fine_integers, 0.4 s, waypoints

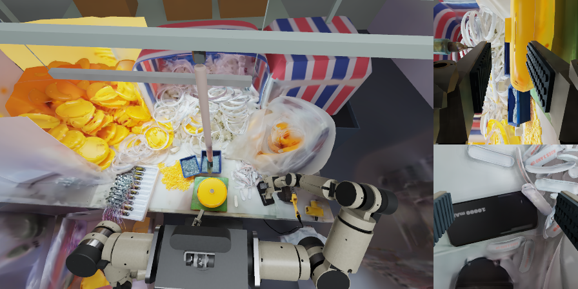R 346 -288 155, 15 17 -97, 97 15 18, 67. L 202 61 60, 94 -35 2, 1 -1 -100, 26. Camera 33 -43 1219, 48 3 -88, 6 -100 0
34638,-28825,15478,20168,23771,3584,6732,20231,6068,5973,-10131,14551,-14847,2562

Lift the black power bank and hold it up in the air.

38696,-31528,8244,17392,22916,5392,0,20255,6078,5950,-10124,14558,-14831,2468
